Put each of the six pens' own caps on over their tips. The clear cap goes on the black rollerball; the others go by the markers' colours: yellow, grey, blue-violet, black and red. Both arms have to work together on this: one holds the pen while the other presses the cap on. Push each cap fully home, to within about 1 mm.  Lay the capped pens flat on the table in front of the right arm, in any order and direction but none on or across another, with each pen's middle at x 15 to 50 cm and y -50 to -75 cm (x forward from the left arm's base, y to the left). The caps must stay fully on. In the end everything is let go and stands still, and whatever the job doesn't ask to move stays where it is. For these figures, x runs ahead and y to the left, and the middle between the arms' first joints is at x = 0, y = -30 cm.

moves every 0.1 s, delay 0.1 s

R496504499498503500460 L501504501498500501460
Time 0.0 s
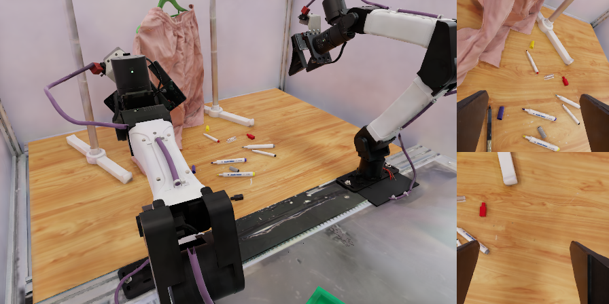C532 R553574499444556561576506564087 L455571421486513598581444518087

R492508499495506500460 L502508502495501501460
R485516498490512500460 L503516504490501502460
R478523498486517501485 L504523505486502504479
R476525498484521501490 L504524506485503505484
R477523500484525501500 L503521505485503507494
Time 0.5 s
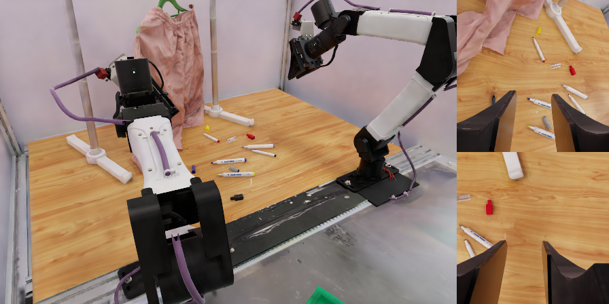C532 R547580497449563559581511558035 L457578423488524596581445523032

R479520501484527502500 L502516505486503508500
R478514502486528503500 L503514506487503508500
R476510503487528504500 L503514506487503508500
R475509503487527504500 L502515506487502508500
R474511502487527503500 L502514506487503508500
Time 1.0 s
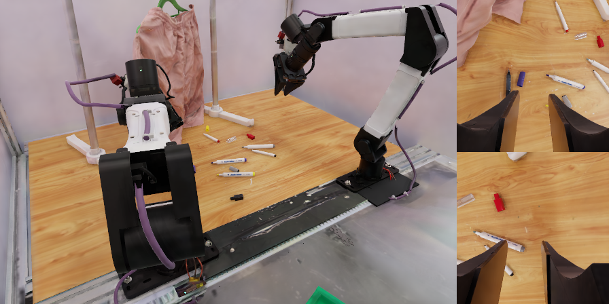C532 R538593495466577553593518532034 L459590425491544589584455530029

R475513501486527502500 L502514506487503508500
R475514499486527502500 L501513506487503508500
R475514498486527502500 L502514507487503508500
R475515498486526502500 L502515507487503507500
R475515497486526501500 L502513508487503507500
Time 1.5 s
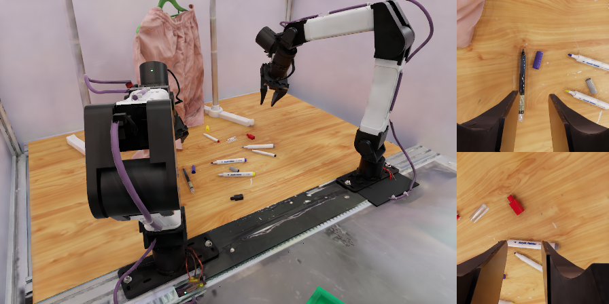C532 R527602494480588544598521501034 L461601427492563577587467536029

R475516496486526501500 L502513508487503507500
R475516495485525500500 L502514508487503507500
R475517494484525500500 L502515508487504507500
R474517492483524501500 L502516508487504507500
R474518490483524501500 L502515508487504507500
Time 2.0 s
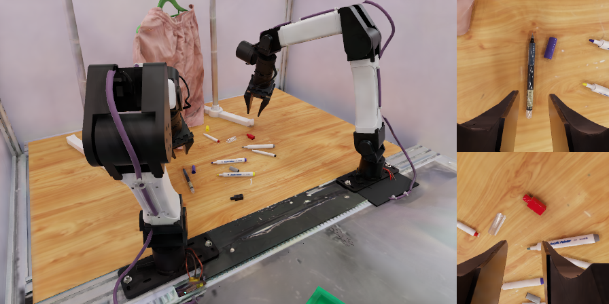C532 R516612494493595530593517467034 L463612429491579561591481538029

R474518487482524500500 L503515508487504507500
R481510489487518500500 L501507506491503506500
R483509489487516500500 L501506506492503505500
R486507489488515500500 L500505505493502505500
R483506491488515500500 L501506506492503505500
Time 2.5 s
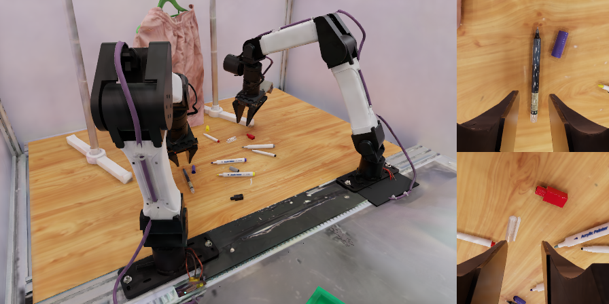C532 R508619493498599516583511446034 L464619431489587549592490537029

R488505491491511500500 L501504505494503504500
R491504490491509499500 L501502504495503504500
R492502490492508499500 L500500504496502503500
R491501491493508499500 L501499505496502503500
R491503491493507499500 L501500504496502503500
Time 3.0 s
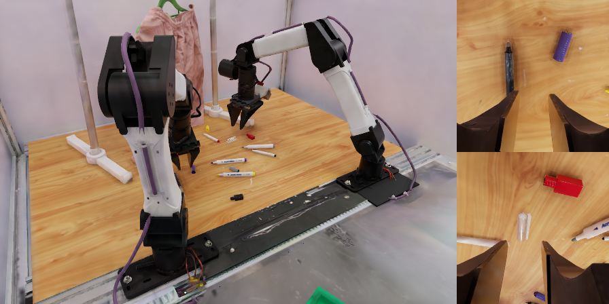C532 R504623492498600508576507435034 L465623432488590542593495537029

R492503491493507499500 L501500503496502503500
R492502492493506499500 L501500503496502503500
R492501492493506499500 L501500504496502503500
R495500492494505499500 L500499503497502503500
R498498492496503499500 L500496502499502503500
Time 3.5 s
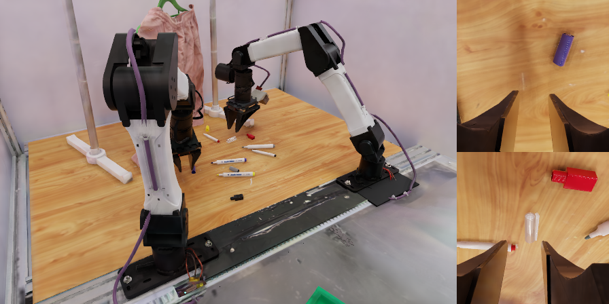C532 R501626492498600503572503430034 L465625432488592537593498536029

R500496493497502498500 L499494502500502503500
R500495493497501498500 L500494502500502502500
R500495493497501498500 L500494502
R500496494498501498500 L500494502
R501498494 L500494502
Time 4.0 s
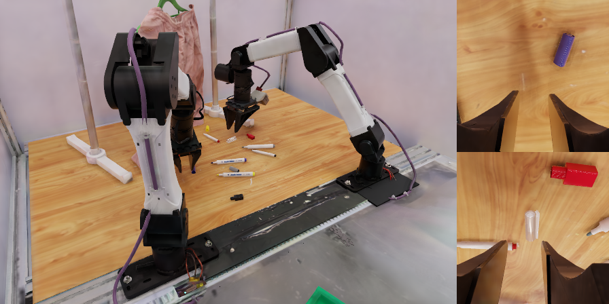C532 R501625491498600502571502429034 L465625432487592537594499535029

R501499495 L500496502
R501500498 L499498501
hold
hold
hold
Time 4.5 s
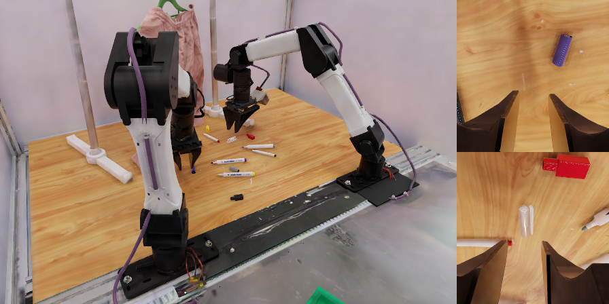C532 R501625490500600500570500429034 L465624433487592537594500534029

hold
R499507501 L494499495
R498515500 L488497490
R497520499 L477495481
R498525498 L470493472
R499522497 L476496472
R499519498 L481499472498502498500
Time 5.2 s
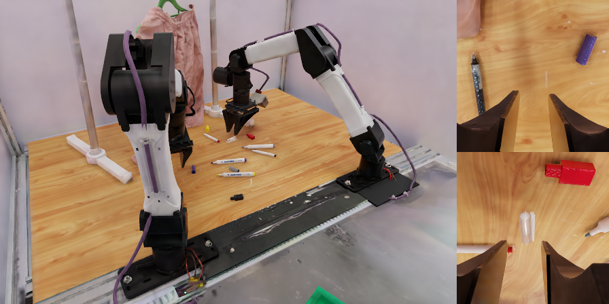C532 R501629490501600500570500429034 L456620428483591538593502537029

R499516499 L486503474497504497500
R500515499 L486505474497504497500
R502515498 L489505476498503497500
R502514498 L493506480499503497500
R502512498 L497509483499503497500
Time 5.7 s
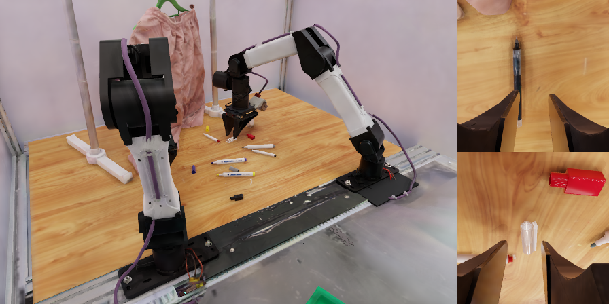C532 R500631490500600500570500429034 L449619423483591538593503536029

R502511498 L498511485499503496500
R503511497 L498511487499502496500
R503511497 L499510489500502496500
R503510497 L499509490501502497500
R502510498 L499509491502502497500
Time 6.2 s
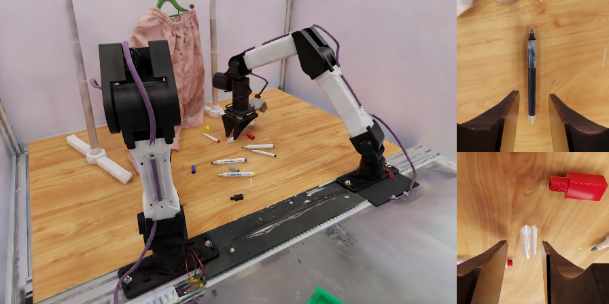C532 R500632490500600500570501429034 L446621418484592536594503534029

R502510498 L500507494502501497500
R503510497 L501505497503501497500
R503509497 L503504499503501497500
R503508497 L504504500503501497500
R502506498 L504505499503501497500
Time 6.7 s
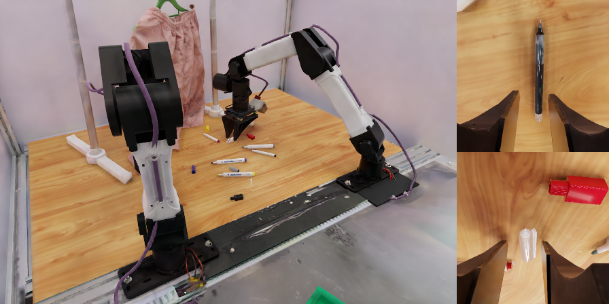C532 R500633490500600500570500429034 L445622417484592535594504534029

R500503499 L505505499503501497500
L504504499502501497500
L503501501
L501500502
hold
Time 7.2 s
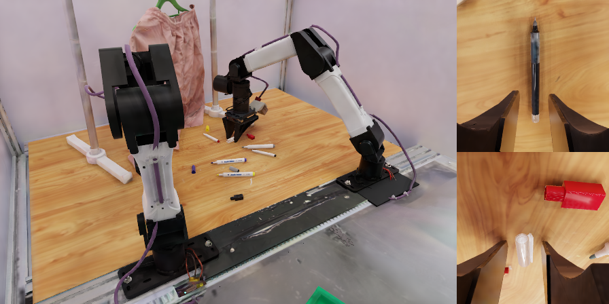C532 R501634489500600500570500429034 L446623417487592538594500533029

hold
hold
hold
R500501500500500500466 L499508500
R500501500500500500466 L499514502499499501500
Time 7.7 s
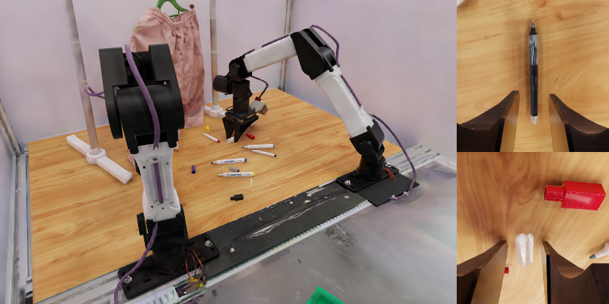C532 R500634489500600499570500429021 L446623417487592538594500533029

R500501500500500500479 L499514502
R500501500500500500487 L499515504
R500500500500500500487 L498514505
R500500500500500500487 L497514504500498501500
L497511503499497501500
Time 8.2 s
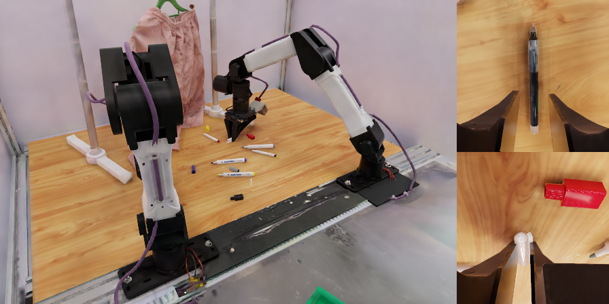C532 R500634489500600499570500429013 L446628417487592538594500533029

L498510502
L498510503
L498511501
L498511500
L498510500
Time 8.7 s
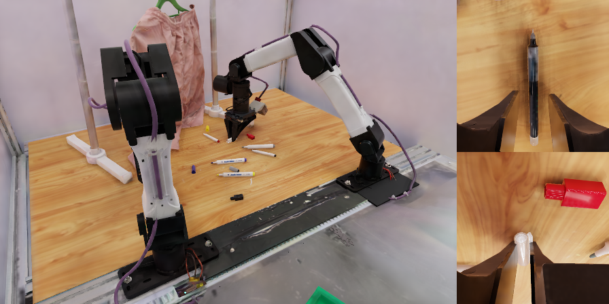C532 R500634489500600499570500429013 L446631418487591538594500533029

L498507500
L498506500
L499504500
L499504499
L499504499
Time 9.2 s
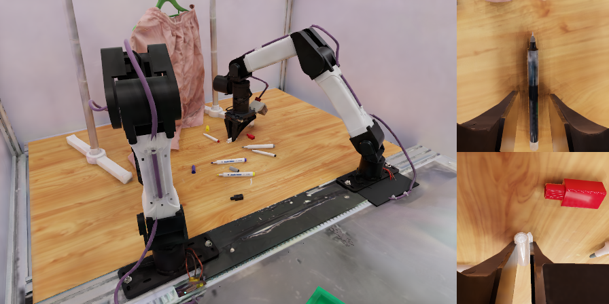C532 R500634489500600499570500429013 L446632418487591539594500533029

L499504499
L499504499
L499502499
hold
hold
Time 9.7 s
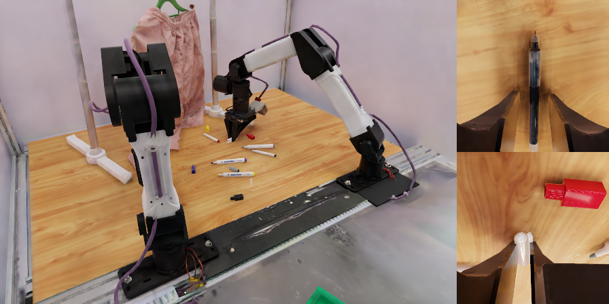C532 R500634489500600499570500429013 L446633418486592537594500535029

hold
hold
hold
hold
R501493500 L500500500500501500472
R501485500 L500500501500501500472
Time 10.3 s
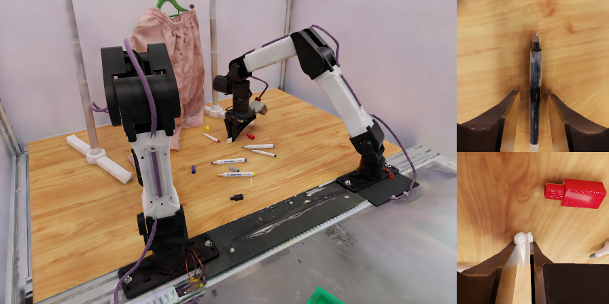C532 R500634489500600499570500429013 L446633418486592537594500535018

R500477499502497503490 L500500500500501500483
R500469497503495506490 L500500500500501500492
R499463495506492510490 L500500500500501500492
R498457493508489513490 L500500500500501500492
R494454493510487516490 L501489500
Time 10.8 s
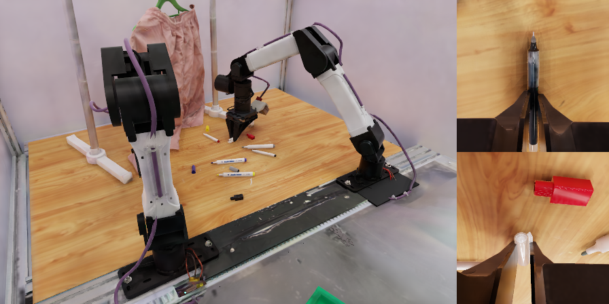C532 R502631487498600501572502431013 L446633418486592537594500535009

R491456494510486518490 L501478500
R490461493510486517490 L510467505501505495492
R490465492510486517490 L519457511502509490492
R490470495508489514490 L519462511502509489492
R490469495508489514490 L530469511501512485492
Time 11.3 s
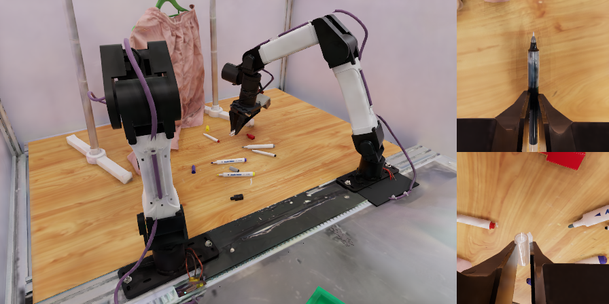C532 R502623482483598508579519442013 L447624421491592539595496532009

R489467495509489515490 L538475509500514483492
R492470495508490513490 L536480508499513484492
R491467493508489514490 L540480511499514483492
R489465494509489516490 L542480512499514481492
R491470495508490514490 L537482511499512483492
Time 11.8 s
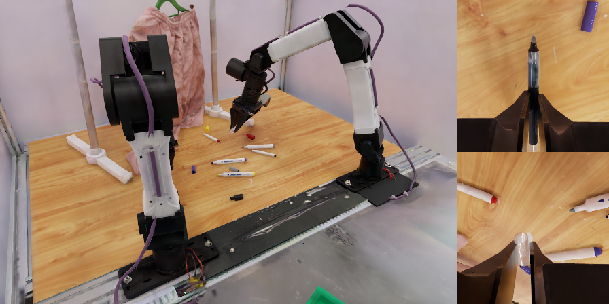C532 R501619480473596511581529449013 L457618425508592539597483520009

R491469493509489515490 L540479513500513482492
R489467493509488516490 L542478513500514481492
R490470494508490514490 L537479511500512483492
R489467493509489515490 L540477512501513482492
R488466493510489516490 L542476511500514480492
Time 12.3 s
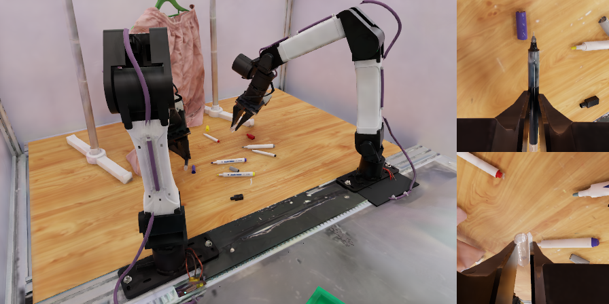C532 R501615476461591513582541459013 L469614431529589536594467506009

R490470493509490514490 L537478510500512482492
R490468493509489515490 L539477512500513481492
R489468494509490515490 L537477509500512482492
R490470493509490515490 L537476510501512482492
R490472495508492512490 L529479506501510486492
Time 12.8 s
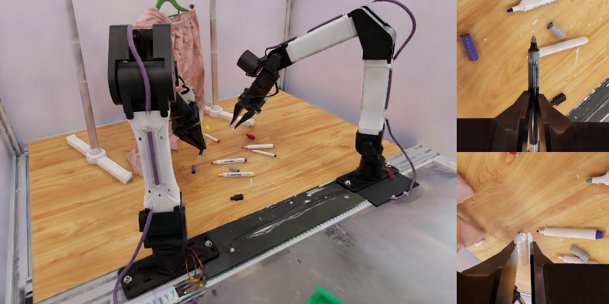C532 R501611471450585515580552469013 L481609438549582531587451493009

R489473495507492511490 L524482506500508487492
R489475496506493510490 L520483506500507489492
R491477494506494510490 L519484508500507489492
R492478494506495509490 L518485507500506490492
R491477495506495509490 L517485505500506491492
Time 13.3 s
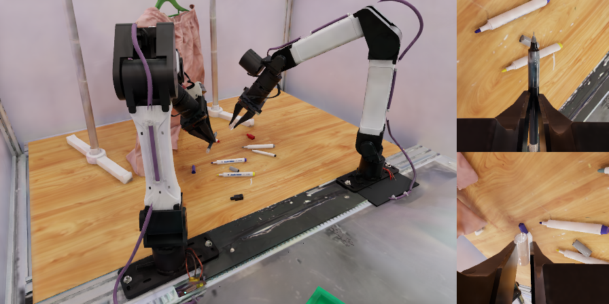C532 R500610468446583514579556474013 L486607442557577528582444487009

R490476498506495509490 L516485504500505491492
R491477499505496509490 L515485504500505491492
R493478499505496508490 L514485504500505491492
R493478498505496508490 L513486503500504492492
R493477499505496508490 L512486501500504493492
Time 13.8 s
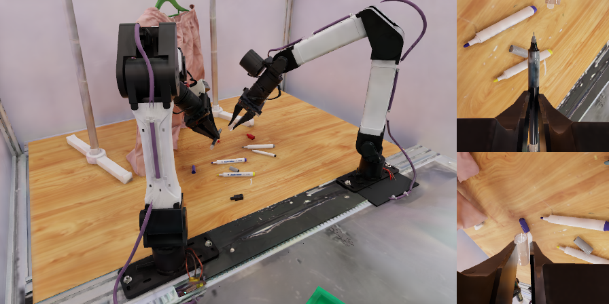C532 R499609467444581515578558476013 L489606444560575527580442485009

R493478500505497508490 L510487498500503493492
R493479502505497507490 L509487498500503494492
R493479502504497507490 L508488498500503494492
R493479502504497507490 L508488498500503494492
R494479502504497507490 L507490498500502495492
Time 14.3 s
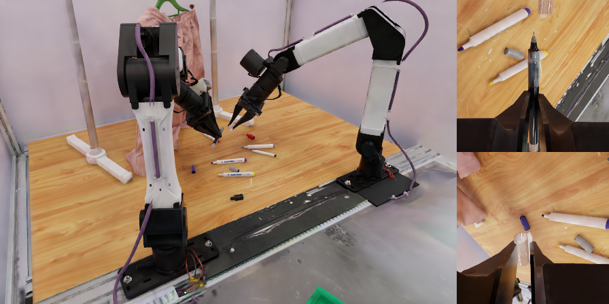C532 R498609466442580515577559478013 L490604445563573526578439483009

R494480502504498506490 L505494498499502496492
R495485502503498505490 L503497498
R496491502502499503490 L501498499
R497496502
R498498502
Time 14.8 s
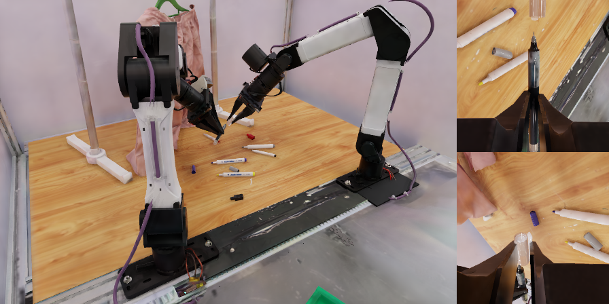C532 R497604466438577516575564482013 L492602444566571524575436483009

R498498502
R498498502
R498498502
R498498502
R498499502
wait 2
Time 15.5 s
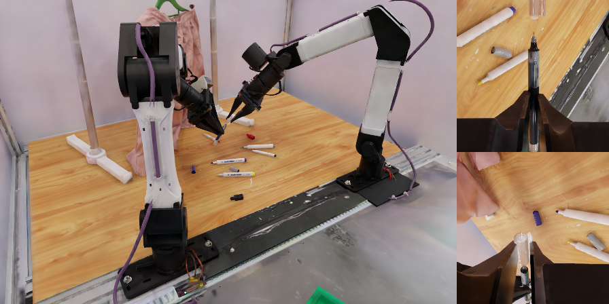C532 R497603466437576516574565482013 L492602444566571524575436483009

R500502500
R500502500
R500502500
R500502500
R500502500
R501502501
R500502501
R499502495500499499490
R497502489500497499490
R497501488500497499490
R497501488500497500490
R498501490
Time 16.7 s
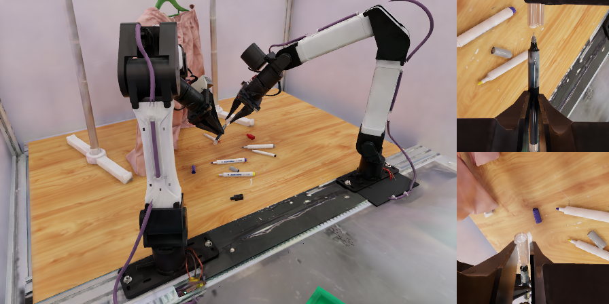C532 R496603464437576515574565484013 L492602444566571524575436482009

R498502491500498499490
R498502486498498500490 L499500506503501500492
R499502482497499501490 L499499512505502500492
R499501478496498501490 L499497518507502500492
R499501475495497501490 L500497521508501500492
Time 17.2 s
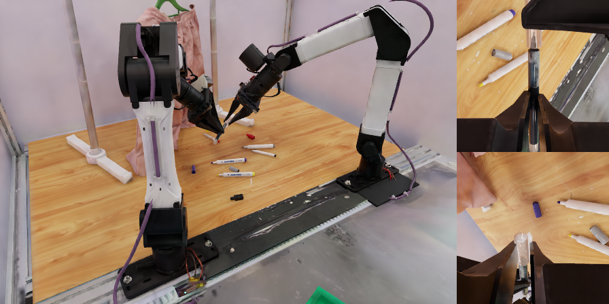C532 R495603462437576514575565485013 L492602445566571524575436481009

R500501467492493501490 L500495524511501500492
R500501462491490501490 L500493527514501500492
R500500457489488502490 L500491530517501500492
R500500454488487502490 L500489533518500500492
R501500454488486502490 L499489533519500500492
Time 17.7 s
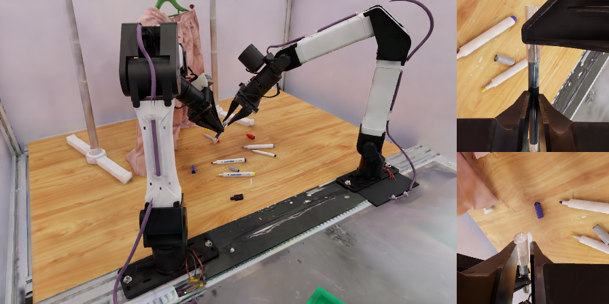C532 R494603461437576515574565483013 L491602447567570525575437480009

R502500452488485502490 L499488535520500500492
R502500449487484502490 L499486538521500500492
R502500446486483502490 L499485540523500500492
R502499443485482502490 L499484543524500500492
R502499442485482502490 L499483544525500500492
R502499442485482502490 L499483544525500500492
R502499442485482502490 L499483544525501500492
R502499442485482502490 L499483544525501500492
R502499442485482502490 L499483544525501500492
R502499442485482502490 L499483544525500500492
R502499442485482502490 L499483544524500500492
R502499442485482502490 L499483544525500500492
R502499442485482502490 L499483544525500500492
R501500453488485502490 L499486537520500500492
R500500463490488501490 L499490529516500500492
R499500473493491501490 L499493521512500500492
R498500483496494501490 L499496514507500501492
R499501490498497500490 L499499508504500500492
R499501498499500500490 L499501501500500500492
R499501497 L499501501501500500518
R499500496 L499500502501500500518
R499500496 L499500502501500500517
R499500496
R499500496
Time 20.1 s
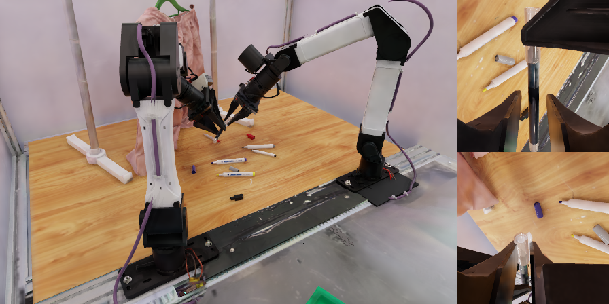C532 R494604461437576515574565483013 L491602447567570525575437480026

R499500496
R499500497
R500500497
hold
L493492497
L485485494
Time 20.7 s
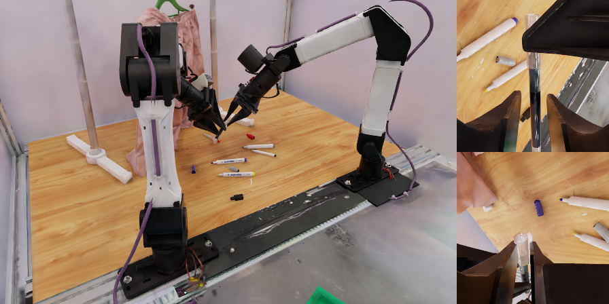C532 R494603460437576514574565483013 L491602447566570525575437479026

R510503505501497498490 L485484485501505504506
R519506510501494495490 L486486476501509507506
R531510516502491491490 L496495469500514509500
R542514520503488487490 L502500468500516511500
R546515519503487486490 L506501471502516511500
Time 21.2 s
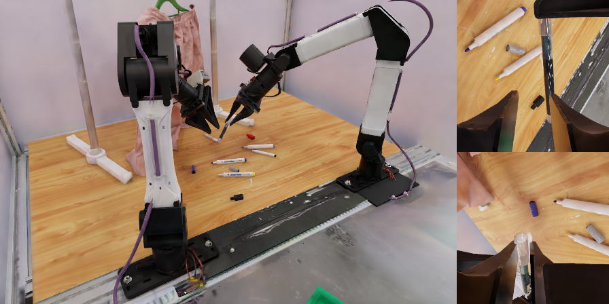C532 R499605464439579511577562486013 L486601444564574521576442472031

R548514516503484485490 L508502472503516512500
R549513515503483485490 L507503473503516512500
R548513513503483485490 L506506472502515512500
R550515513502483484490 L505510470501515512500
R551517512501482483490 L505513469500515513500
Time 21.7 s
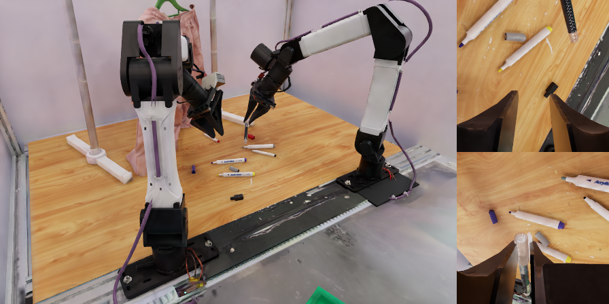C532 R512608473448585508585552498013 L490602440559580514575452455031

R550518512500483484490 L504512470500514513500
R551517512500482484490 L504510471501514513500
R552517512500482484490 L504510471501514513500
R550515511500482484490 L502510472501514513500
R551514512500482484490 L502510473501514513500
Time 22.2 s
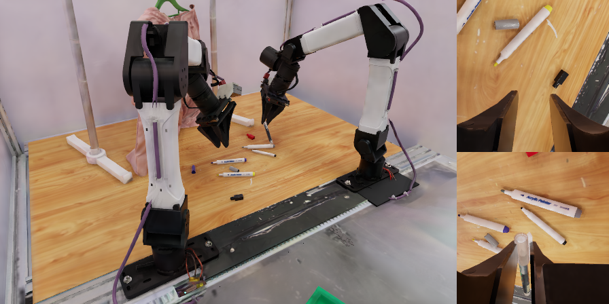C532 R528614481462592503592537515013 L494608432549587505570464439031

R553515512500483483490 L502511473502514513500
R553514512500483483490 L502511474502514513500
R555514513500484482490 L502510475502514513500
R556514514500483481490 L501510478503514513500
R555513513500484482490 L500510478503514512500
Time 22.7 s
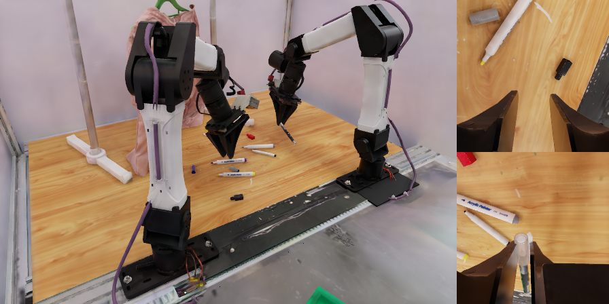C532 R543619489475597501593523530013 L498612426537593499562474426031

R555515513500483481490 L500511477504514513500
R555516513499483481490 L500510478504514513500
R553516512499484482490 L500509479504514512500
R545525509499486484490 L500510480504514513500
R537530504498488486490 L499510480504513513500
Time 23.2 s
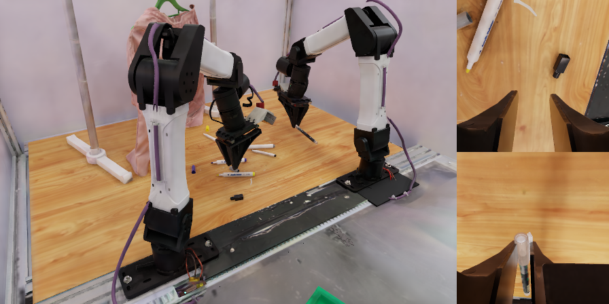C532 R556624496489599500590510543013 L501616421527596496550483415031

R529535501498489488490 L499509481504512512500
R525531496497492490490 L496506485503509509500
R521521493497494492490 L496506485504510510500
R518510493497497493490 L496507484504511511500
R517506492497498494490 L498509481504512512500
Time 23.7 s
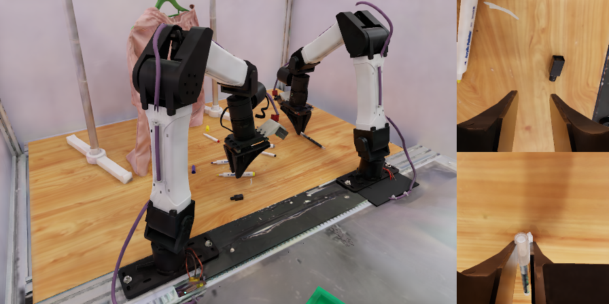C532 R560633499496600501586503551013 L503620416516599497538491408031

R517506490496498494490 L496506484503509509500
R517506489496498494490 L494505487503507509500
R517506489496499494490 L492504489502506508500
R515505489496499495490 L494504487502506508500
R511503491496499496490 L494505486501507508500
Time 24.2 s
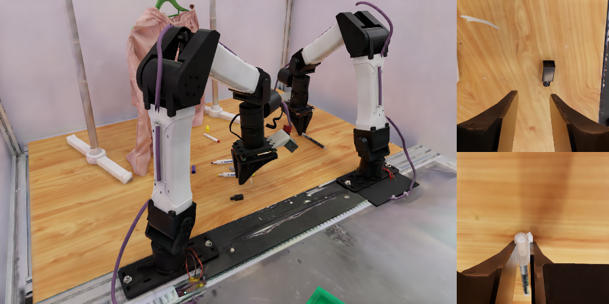C532 R563634498498600501585501552013 L506623413508600499526497404031

R506500493497499497490 L493506486501506509500
R504500494498500498490 L493507486501506509500
R502500495 L492506488501504508500
R501500496 L490506489500503507500
L489504492499501506500
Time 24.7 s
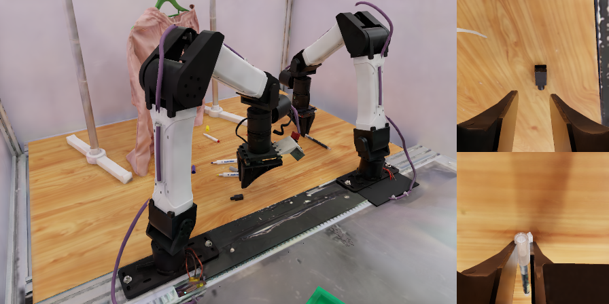C532 R565634497501600500585500553013 L508623411504600501520500402031

L488504492499500505500
L489504492499500505500
L489504491499500505500
L490502492499500505500
L494500495499500503500
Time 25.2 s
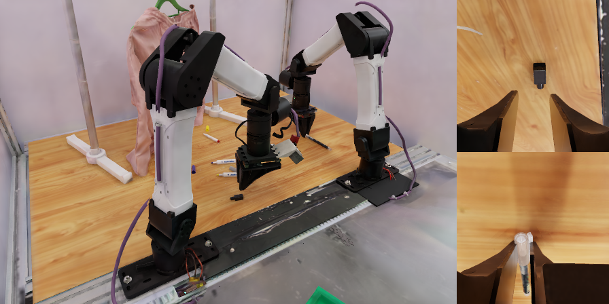C532 R565634497501600499585500553013 L506625410500600500519500402031

L497498497
L498498498
L499498498
L499499498
L499499498
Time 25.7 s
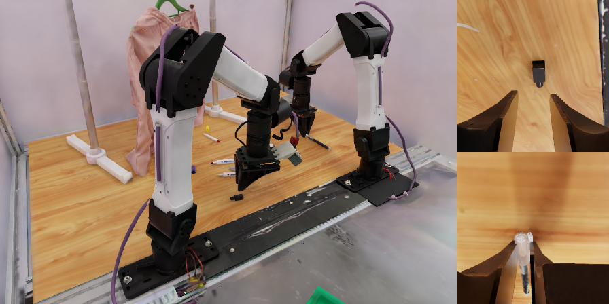C532 R565634497501600499585500553013 L505625410499600501519501402031

hold
hold
hold
hold
hold
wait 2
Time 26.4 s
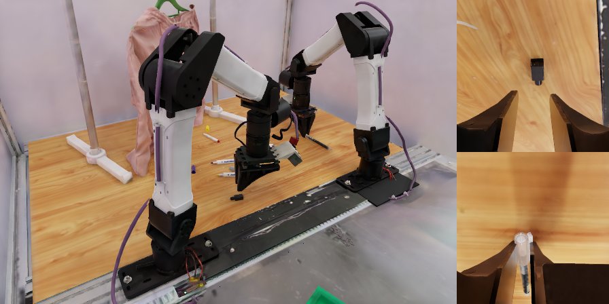C532 R565634497501600499585500552013 L505625409499600500519501402031

hold
R500500501500500500514 L501501500
R500500501500499500513 L501503500500499500500
R499500501500499500512 L501504499500498500500
R499499501 L501506500
R499494501 L502506500500497499500
R500489501 L503507501
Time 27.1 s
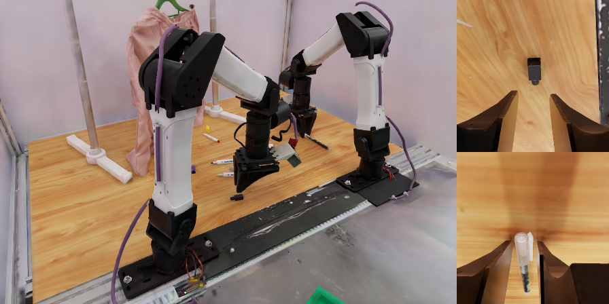C532 R565634496501600499585500552025 L504625408498600499521500402031

R499480501 L503507501500497499500
R497471503 L504508502
R484468497502494502500 L505508503501497499500
R471468492504489503500 L505510503
R469475488503488502500 L505510503
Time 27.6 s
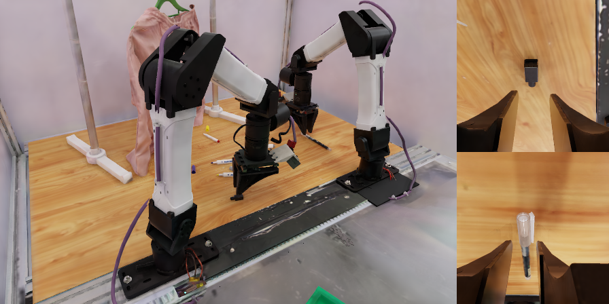C532 R565629494502600497584500553025 L504626408498600499523500403031

R465481483502487502500 L504511503
R464485484502488502500 L504512503
R466488486503489502500 L503512503
R461487484503488503500 L503514503
R460488484504488503500 L503515502
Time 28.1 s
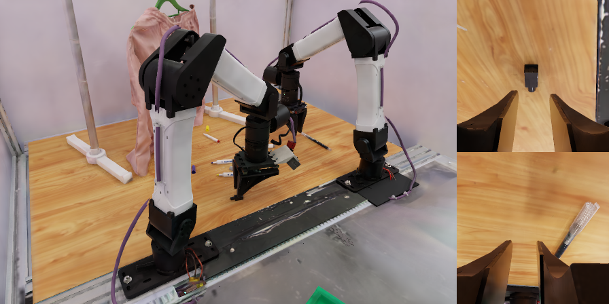C532 R552626484503600497572500570025 L504628408499600500524501403031

R463488487503490503500 L503515502
R461489485503489503500 L503514503
R460490483502489503500 L503513503
R463492485502490502500 L503513503
R463495483501489501500 L503513502
